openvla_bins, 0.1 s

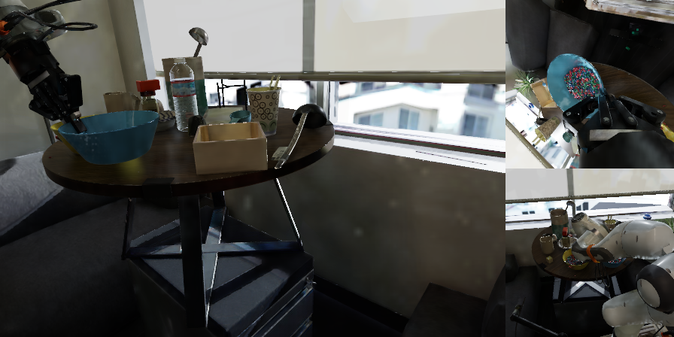R -340 -80 603, 47 85 24, -85 35 40, 4. Camera 216, -5 -93 -37

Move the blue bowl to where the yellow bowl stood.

137 119 143 128 140 132 1
